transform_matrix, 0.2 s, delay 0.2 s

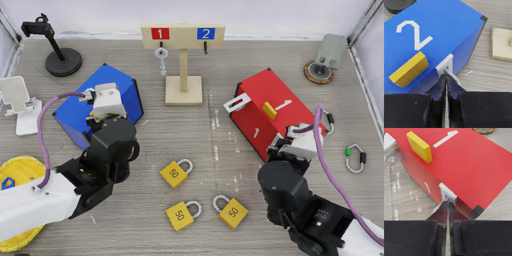R 273 -210 140, 94 -24 -26, -25 -97 -1, 0. L 353 165 136, 94 19 -28, 19 -98 -1, 0. Camera 5 0 720, 48 -2 -88, -1 -100 2
right matrix: 0.251 -0.246 0.936 0.273 -0.069 -0.969 -0.236 -0.210 0.965 -0.005 -0.261 0.140; gripper: 0.000
left matrix: 0.280 0.194 0.940 0.353 0.047 -0.981 0.188 0.165 0.959 -0.009 -0.284 0.136; gripper: 0.000

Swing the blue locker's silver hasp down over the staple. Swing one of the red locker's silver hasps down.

right matrix: 0.259 -0.239 0.936 0.275 -0.063 -0.971 -0.231 -0.213 0.964 0.000 -0.267 0.139
left matrix: 0.266 0.201 0.943 0.357 0.051 -0.980 0.194 0.169 0.963 -0.004 -0.271 0.137
